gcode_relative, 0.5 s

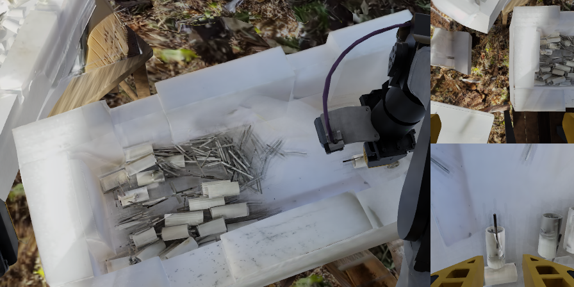R 349 -336 55, 7 13 -99, 99 -13 5, 27. L 279 193 377, 47 -1 -88, 0 -100 2, 93. Camera 67 8 887, 40 -14 -91, -33 -94 0

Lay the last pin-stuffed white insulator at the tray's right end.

T1 G91 G1 X12.7 Y70.5 Z6.2 A1.8 B-2.0 C-0.6 S26.8
